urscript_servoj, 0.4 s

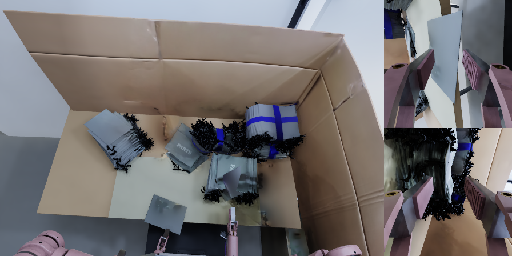R joints -103 108 8 -63 -101 99 19, 222 -171 120, 100 -3 -5, 5 2 100, 41. L joints -31 -109 157 -78 125 62 -14, 108 124 38, 80 -20 -56, -55 13 -83, 39. Camera 73 21 1264, 44 1 -90, 6 -100 1
servoj([-1.7985, 1.8878, 0.1433, -1.1037, -1.7603, 1.7309, 0.3365]) # right
rq_move(125) # right
servoj([-0.5434, -1.9017, 2.7348, -1.3537, 2.1881, 1.0897, -0.2423]) # left
rq_move(134) # left

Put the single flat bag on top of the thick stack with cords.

rq_move(122) # right
servoj([-0.8074, -2.0205, 2.5447, -0.7288, 2.4971, 1.3801, -0.7456]) # left
rq_move(130) # left
